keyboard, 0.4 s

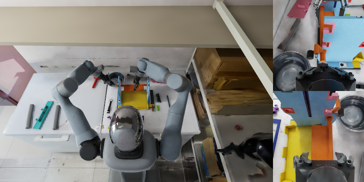R -31 1038 750, -27 96 1, -3 -2 100, 80. L -212 1038 773, 57 82 2, 3 1 -100, 0. Camera 1177, -1 83 56, 100 1 0

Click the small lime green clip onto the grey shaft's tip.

R> d13 r43 s4
